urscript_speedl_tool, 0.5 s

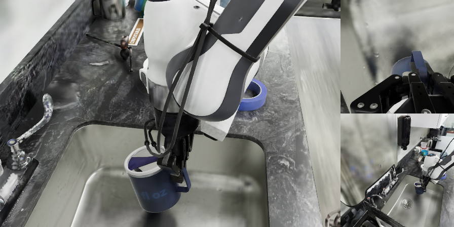R 17 542 509, 5 100 -5, -36 -3 -93, 14. Camera 528, 0 62 79, 100 0 0

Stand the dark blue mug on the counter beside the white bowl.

speedl(in_tool([-0.009, 0.000, -0.005, 0.05, -0.49, 0.01]), a=5)
rq_move(255)
